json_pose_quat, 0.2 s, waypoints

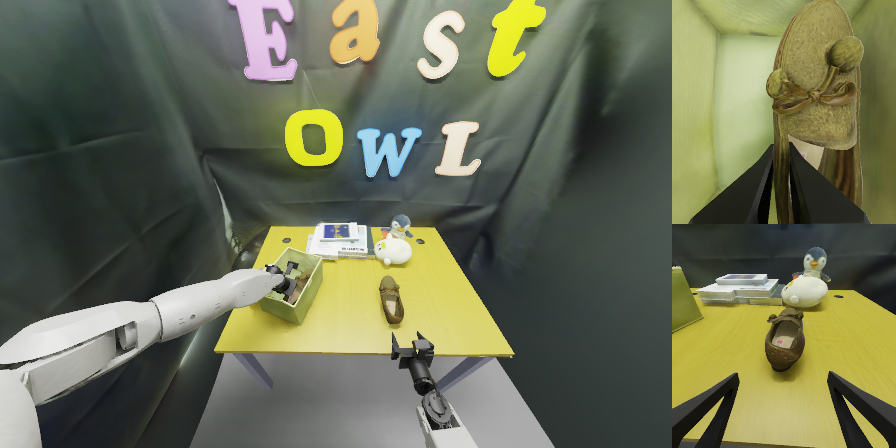R 447 -193 106, 98 4 -21, 5 -100 0, 89. L 644 270 88, 35 -12 -93, -33 -94 -1, 15. Base. Camera 154 59 847, 79 1 -61, 1 -100 0
{"right": {"position": [0.447, -0.193, 0.106], "rotation": [0.014, -0.778, -0.018, -0.628], "gripper": 0.089}, "left": {"position": [0.644, 0.270, 0.088], "rotation": [0.029, 0.968, -0.165, 0.187], "gripper": 0.015}, "base": [0.000, 0.000, 0.000]}

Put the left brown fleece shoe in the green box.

{"right": {"rotation": [0.013, -0.778, -0.018, -0.628]}, "left": {"position": [0.646, 0.270, 0.081], "rotation": [0.028, 0.968, -0.164, 0.191], "gripper": 0.000}}
